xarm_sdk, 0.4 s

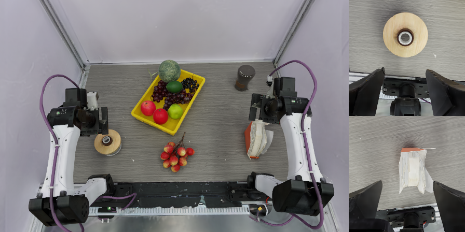R 245 -335 207, 49 -8 -87, -16 -99 0, 84. L 200 325 210, 42 5 -91, 10 -100 -2, 64. Camera -170 -1 952, 50 2 -86, 0 -100 -3
right.set_servo_cartesian([244.6, -335.1, 207.2, -179.8, -29.6, -9.1])
right.set_gripper_position(845)
left.set_servo_cartesian([200.2, 324.9, 209.9, -179.0, -25.1, 5.2])
left.set_gripper_position(642)

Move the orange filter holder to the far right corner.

right.set_servo_cartesian([243.6, -335.2, 209.1, -179.8, -30.1, -9.7])
right.set_gripper_position(850)
left.set_servo_cartesian([200.6, 324.8, 211.3, -179.1, -25.3, 5.4])
left.set_gripper_position(638)
